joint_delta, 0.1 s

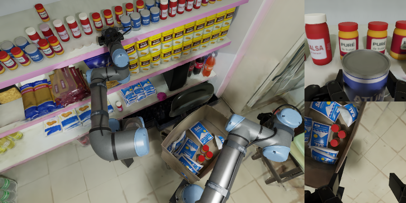R joints -82 -70 -100 -100 90 -8, 353 -386 722, 0 0 -100, 27 -96 0, 76. L joints -41 -57 -123 -14 102 -4, 348 584 910, 47 85 -24, 88 -48 0, 62. Camera -184 -175 1634, 40 32 -86, 63 -78 0

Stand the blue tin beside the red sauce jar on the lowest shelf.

R500500500500500500499 L492507502491507498460
